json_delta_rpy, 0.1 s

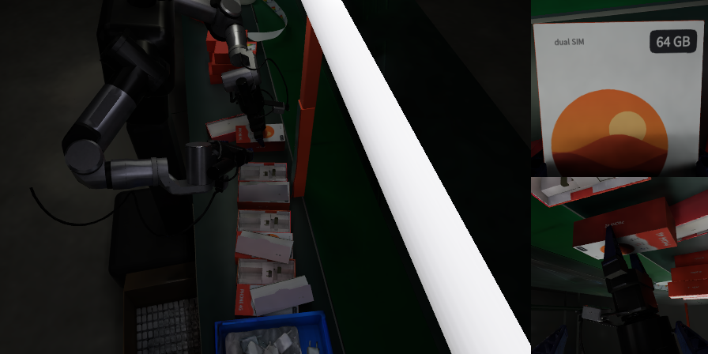R 234 -253 247, 40 68 -62, -87 50 -1, 79. L 339 -67 90, 27 -2 -96, -9 -100 0, 91. Camera 181 -1111 1177, 10 61 -78, 99 -16 0

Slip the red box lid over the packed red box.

{"left": {"position": {"x": -21.2, "y": 15.3, "z": 1.7}, "rotation": {"roll": -0.3, "pitch": 0.6, "yaw": 4.6}, "grip": 0.70}}
